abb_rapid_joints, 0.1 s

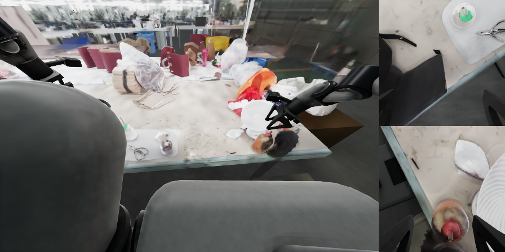R joints -81 82 -82 -106 39 21 -56, 423 -284 186, 11 42 -90, 93 -37 -5, 60. L joints -50 92 -28 -98 17 50 -82, 440 514 300, 16 -9 -98, -57 -82 -2, 88. Torso joints 568. Base. Camera 63 61 532, 70 1 -71, 1 -100 0
T_ROB_R: MoveAbsJ [-80.7,81.5,-82.4,-105.5,39.0,20.8,-56.2], vmax, fine, tool0;
T_ROB_R: g_MoveTo 59.6;
T_ROB_L: MoveAbsJ [-50.4,92.2,-28.4,-97.5,17.2,50.2,-82.0], vmax, fine, tool0;
T_ROB_L: g_MoveTo 87.7;
Set_torso [567.9];
Set_base [0.0,0.0,0.0];

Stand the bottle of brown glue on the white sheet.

T_ROB_R: MoveAbsJ [-77.2,89.6,-84.2,-103.7,42.5,10.1,-52.7], vmax, fine, tool0;
T_ROB_R: g_MoveTo 60.2;
T_ROB_L: g_MoveTo 88.6;
